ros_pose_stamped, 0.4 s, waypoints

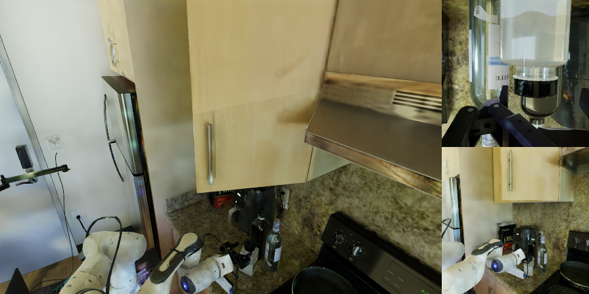R 535 -166 162, 92 29 -25, -30 95 1, 78. Camera 78 -812 1056, 41 81 -42, 89 -46 0
pose: {position: {x: 0.5346, y: -0.1659, z: 0.1622}, orientation: {x: -0.117, y: 0.781, z: 0.095, w: 0.606}}
gripper: {position: 0.0780}

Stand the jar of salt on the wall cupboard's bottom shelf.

pose: {position: {x: 0.5745, y: -0.1599, z: 0.1538}, orientation: {x: -0.111, y: 0.772, z: 0.092, w: 0.619}}
gripper: {position: 0.0779}
